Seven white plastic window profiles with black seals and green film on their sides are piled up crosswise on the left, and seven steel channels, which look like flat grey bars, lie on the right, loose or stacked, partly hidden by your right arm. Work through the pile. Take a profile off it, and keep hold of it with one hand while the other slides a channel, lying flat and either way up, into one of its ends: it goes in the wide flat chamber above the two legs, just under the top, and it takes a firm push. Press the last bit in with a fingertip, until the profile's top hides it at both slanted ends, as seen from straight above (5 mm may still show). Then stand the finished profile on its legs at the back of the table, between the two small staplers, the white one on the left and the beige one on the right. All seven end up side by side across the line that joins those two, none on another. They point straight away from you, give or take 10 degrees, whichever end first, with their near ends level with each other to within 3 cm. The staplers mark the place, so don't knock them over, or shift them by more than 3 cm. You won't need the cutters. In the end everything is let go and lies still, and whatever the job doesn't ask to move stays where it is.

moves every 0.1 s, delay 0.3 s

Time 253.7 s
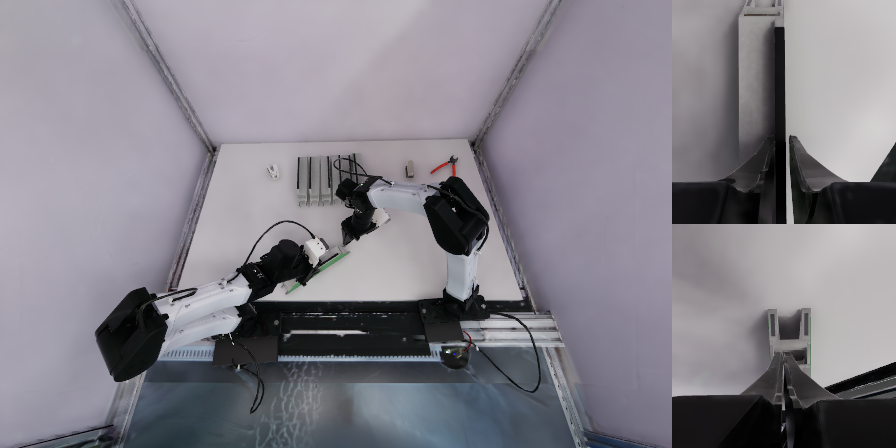C560 R502699347489599493555500417000 L478699323564563544557499418007

R507497490496500497500 L508481508505499495493
R504499492497500498500 L509480509506499494493
R502498495 L509480509506499494493
R501498496 L509480509506499494493
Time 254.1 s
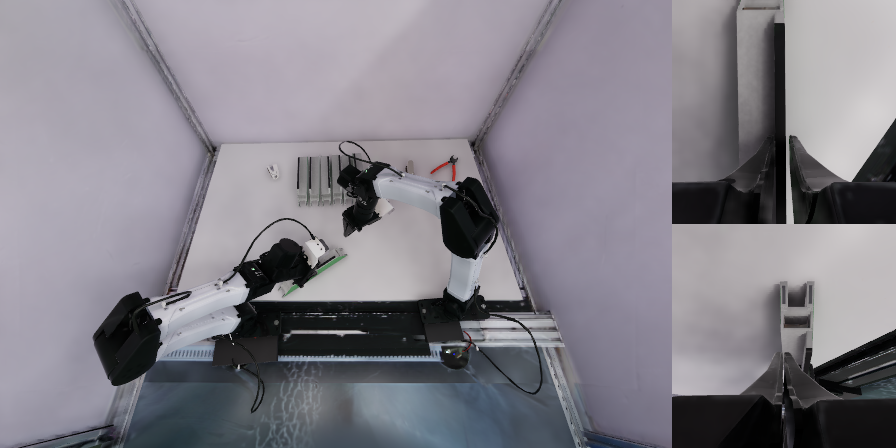C560 R503689347489599494555501417000 L476699321561568541557498418007

R500498497 L510481510506499494493
R499498498 L510481511506499494493
R498498498 L510481512506499494493
R498498499 L510482512506499494493
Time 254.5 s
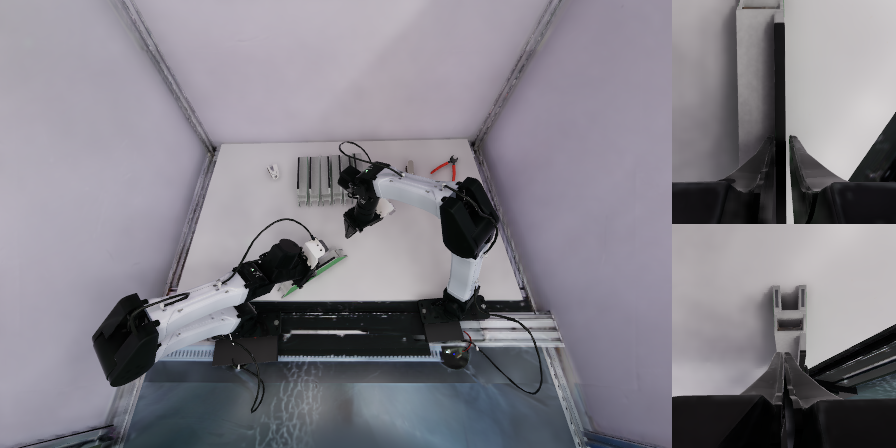C560 R504689346491599492555499417000 L476699320561569540556498417007

R498499499 L509484511506499494493
R498499499 L507487510505499495493
R499499499 L505491507504499496493
L503494505503499497493
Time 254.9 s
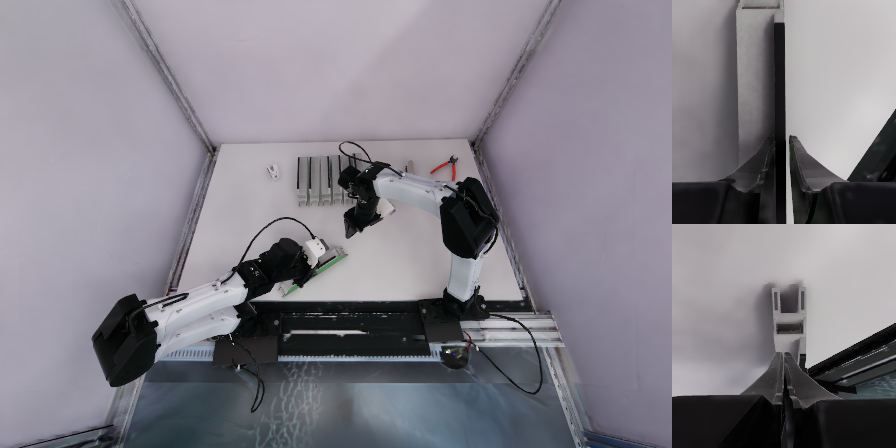C560 R504689346491599492555498417000 L477697321561568541556498417007

L502497503
L501499502
hold
L499503499
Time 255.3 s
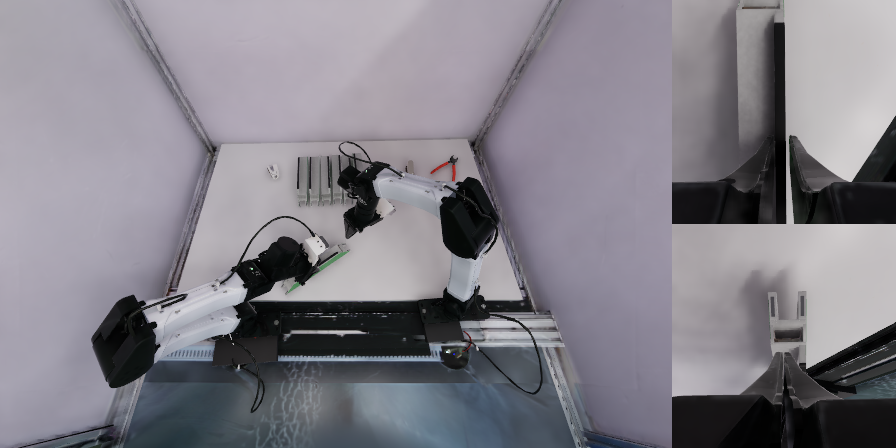C560 R504689346491599492555499417000 L479694323564563543557499418007

L498503498
L498503498
L498503498
L498503498
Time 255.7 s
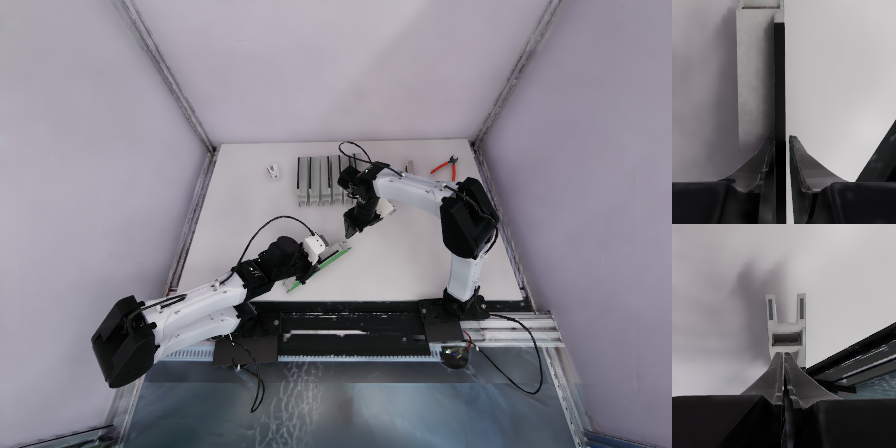C560 R504688346491599492556499417000 L479694323565562544557499418007

L498503498
L498503499
L498503499
R513501508 L499503498
R526500517500499500500 L499503498
R549498526502494498540 L498488506
R570498532504490496540 L498473514
R583498527507482492538 L495458530499497501493
R588497520510475489508 L494449542501496500493
R588496515512469487505 L484465555500489501493
R588496514512467486500 L474486562499484502493
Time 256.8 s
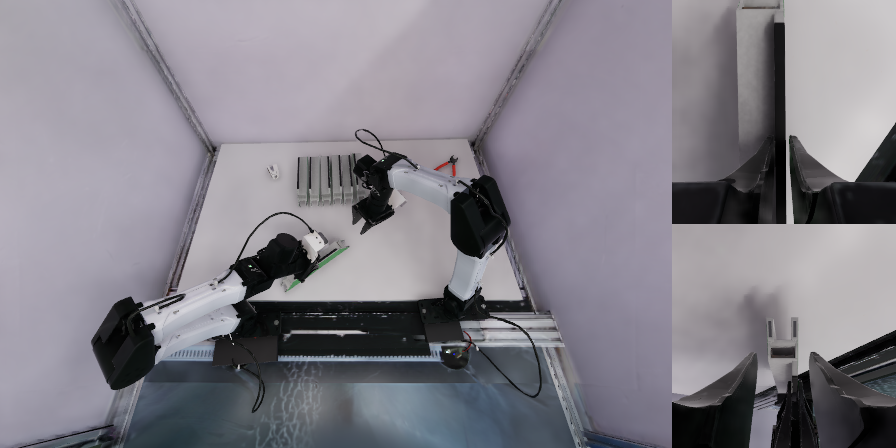C560 R518686355489599496558503419041 L478688327562563546560499420007

R590496516512467485500 L468501568497479502493
R590498517512467485500 L467503573499476501493
R588498516511468484500 L469493581503474499493
R584498518512468485500 L469485587507472498493
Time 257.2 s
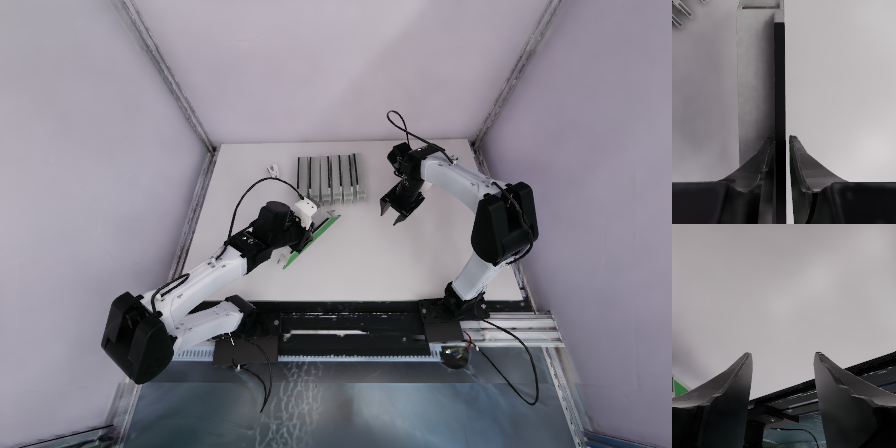C560 R539682359495600506574507433045 L472680344553564556573498432007

R569499518510472487500 L468483591508470498493
R557501516509475489500 L465485591507468498493
R536504512505482491500 L463488590506467499493
R522506508503488493500 L461489589505466499493
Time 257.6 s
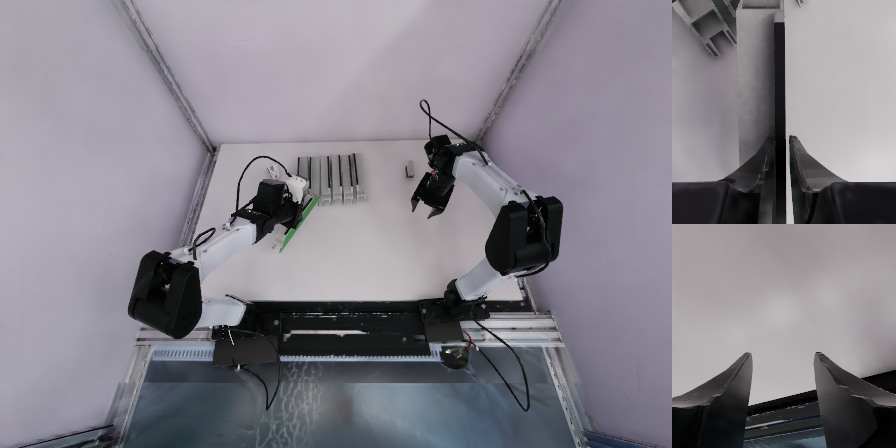C560 R564679363503599517589505455045 L462684366535568564588498453007

R512506506502493495500 L463492582505468500493
R510506505501497496500 L465495575505470500493
R509506505501499497500 L474506559503478500493
R509506504501500497500 L482516547501484500493
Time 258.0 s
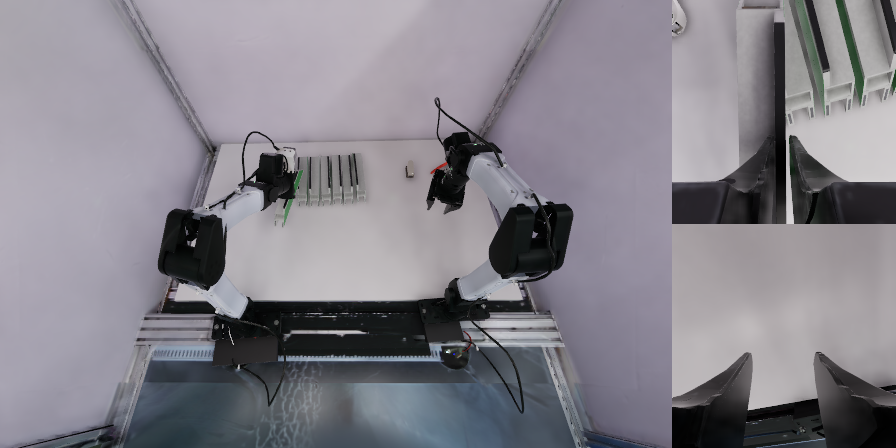C560 R573678365505597522595502470045 L452683393514566574598500482007

R508505504 L490525537500490500493
R506505503 L495527534501494501493
R504503502 L499523529502496501493
R501502501 L500516526504497500493
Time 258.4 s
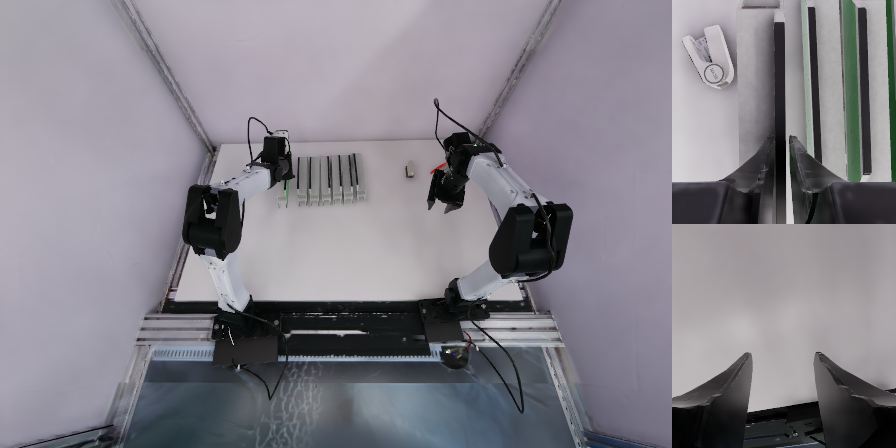C560 R574679365506597523596501473045 L447688413498565576600500503007

R501502500 L501508521505497500493
L502503518506497500493
L503501515506498500494
L503505512505498500493
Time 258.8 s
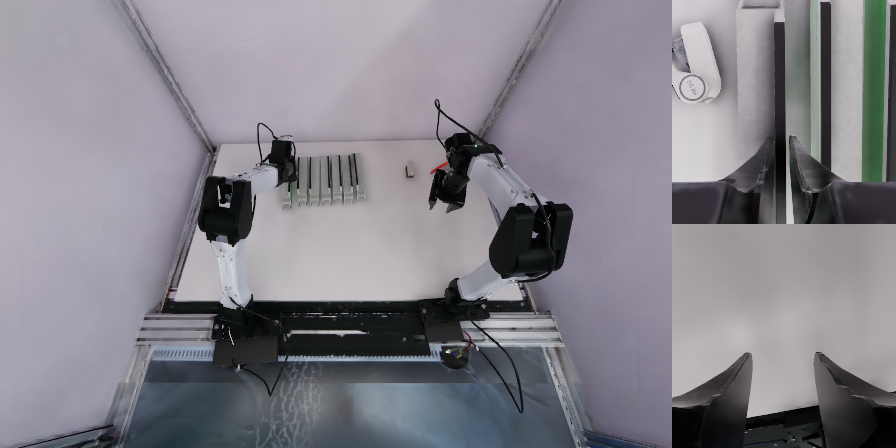C560 R575679366507597524596500472045 L447698418496568573600501505007

L501504510504498500493
L501504508503498501494
L501505505
L501505505
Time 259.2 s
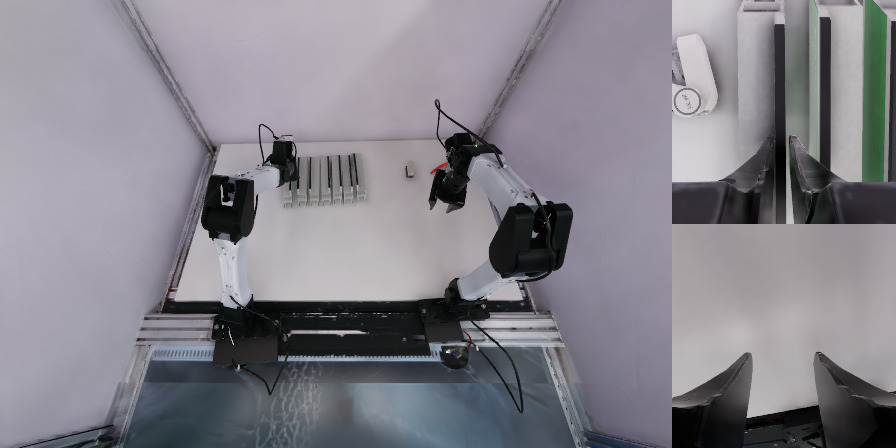C560 R576679366507597524596500472045 L447699421496565576600500506007

L501505504501499500514
L501505504501499500513
L501504503501499500512
L500505499
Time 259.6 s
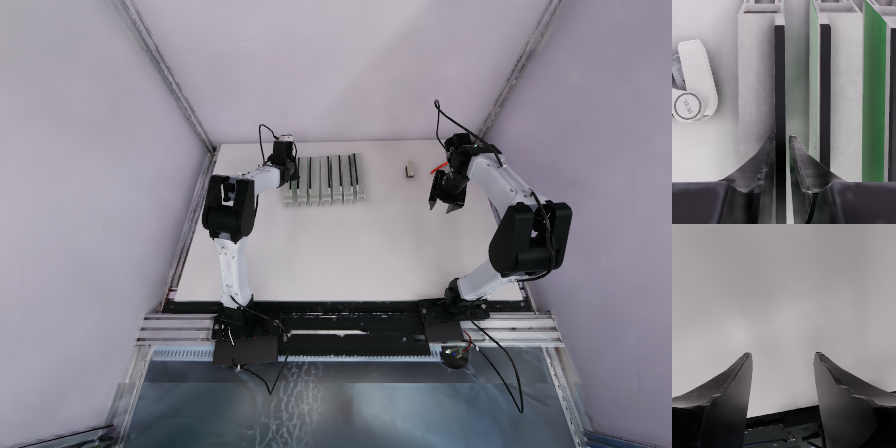C560 R576679366507597524596499472045 L447699421495564576600500506007

L500505497
L500505496
L500505496
L500489498500500500500
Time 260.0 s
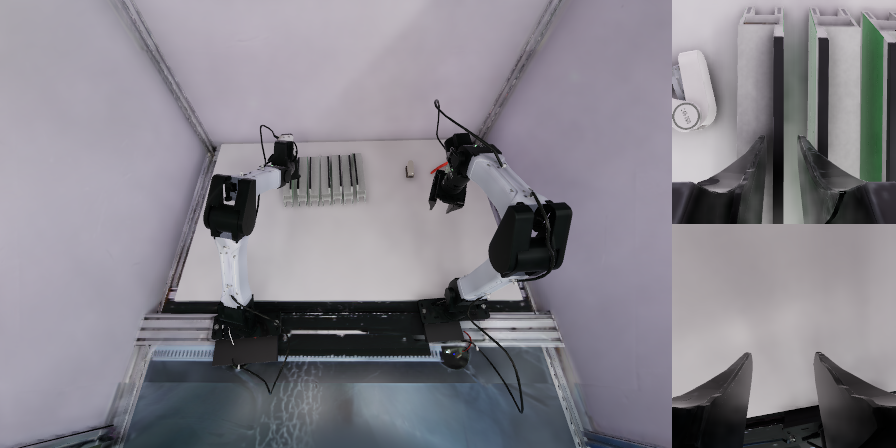C560 R576679366507597524596499472045 L448699423494562578600500507019

L501474500503500499500
L501457502507500499500
L500439504510500498500
L490433494511500498500
L480430485512500498500
L470440466510500498500
L464457451506501499500
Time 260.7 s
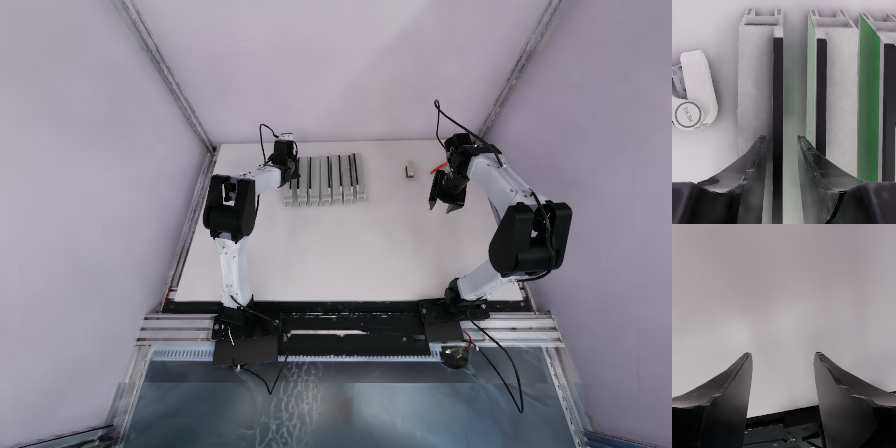C560 R576679366507597524596499472045 L448696423494561579600499508019

L464469439503501500500
L470471435502503500500
L472472431499504500540
L470474430495505500540
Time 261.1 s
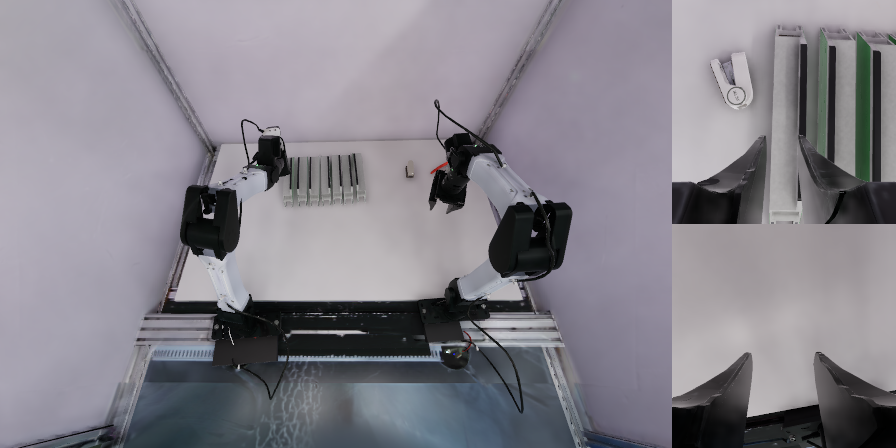C560 R576680366507597523596499472045 L438681411492556582599497511019

L463482426487505501529
L460493422481505501500
L463503419476506501500
L467510416473507501500
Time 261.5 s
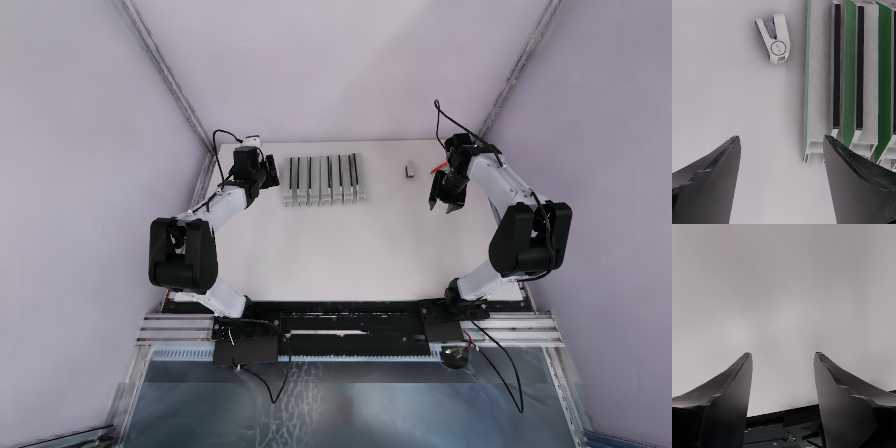C560 R576680366507597523596499472045 L428671392492556582599496512058

L476513426475507500500
L484511436479508499500
L495508457486508499500
L502503473492508499500
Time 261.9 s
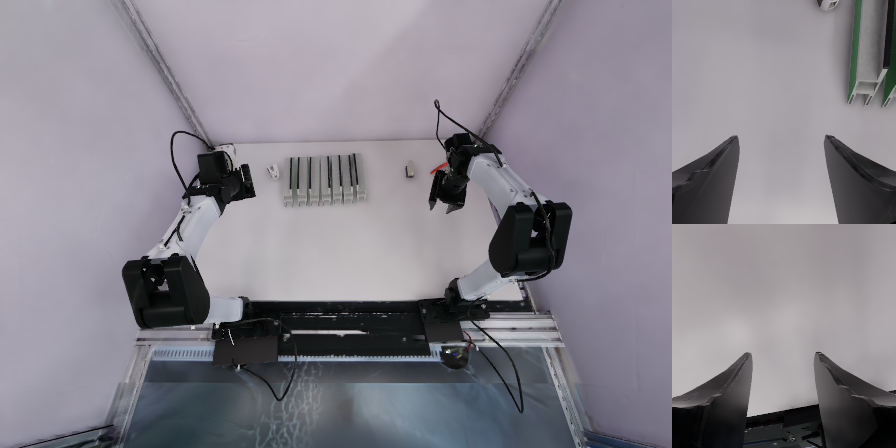C560 R576680366507597523596499472045 L415668375490568573599499515059

L505499485496507499500
L505497490498506499500
L504496493500505499500
L503495494501504499500
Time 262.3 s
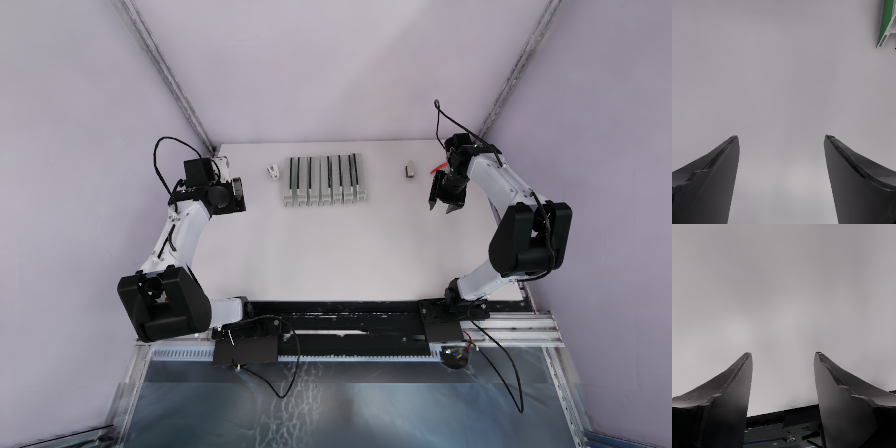C560 R576680366507597523596500472045 L412671364492578562599500512059

L502494496501503499500
L501496497
L501499498
hold
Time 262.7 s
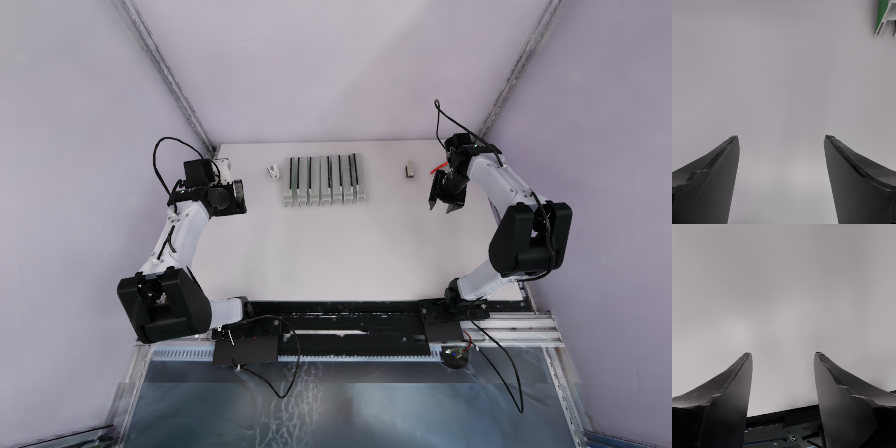C560 R576679366507597523596500472045 L413670362495578562600500509059

hold
hold
hold
hold
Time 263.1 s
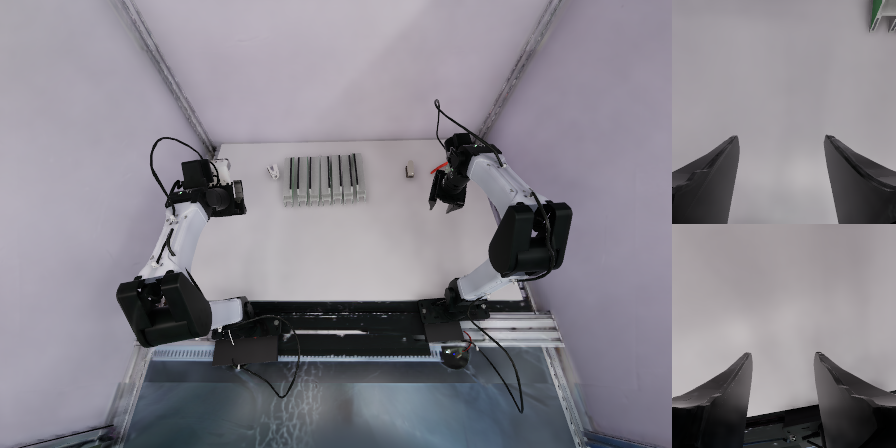C560 R575679366507597523596500472045 L413670361496579561600499508059

hold
hold
hold
hold
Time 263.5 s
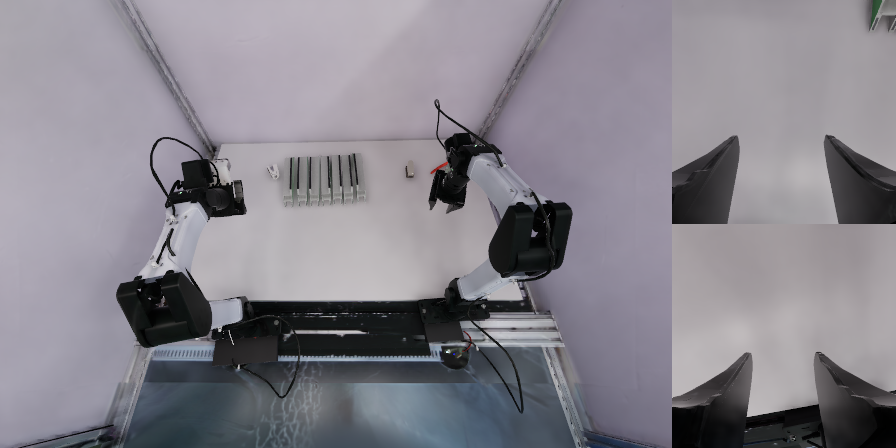C560 R575679366507597523596500472045 L413670361496579561600499507059

hold
hold
hold
hold
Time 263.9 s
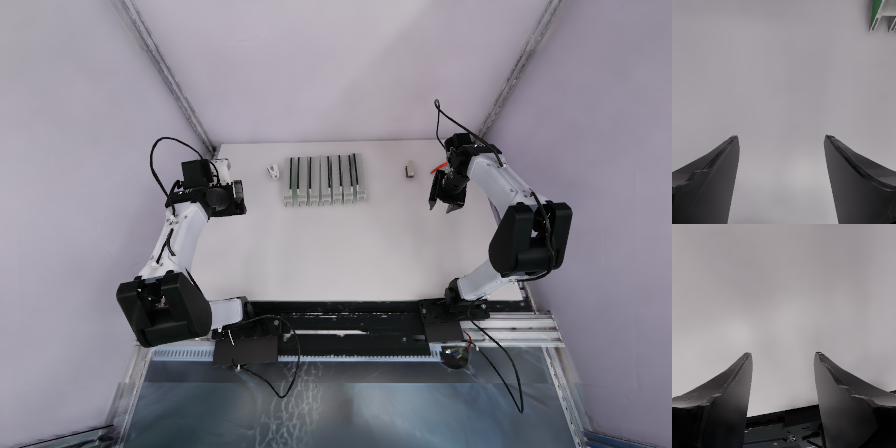C560 R576679366507597523596500472045 L413670361496579562600499507059

hold
hold
hold
hold
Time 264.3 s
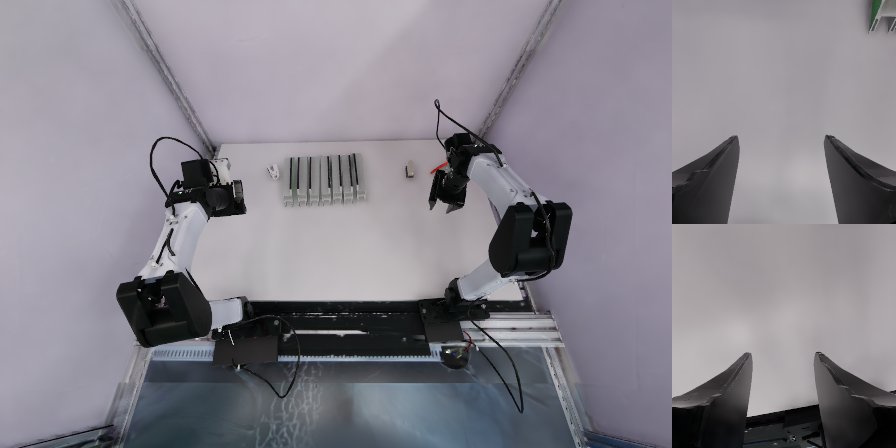C560 R576679366507597523596500472045 L413670361496579562600499507059

done
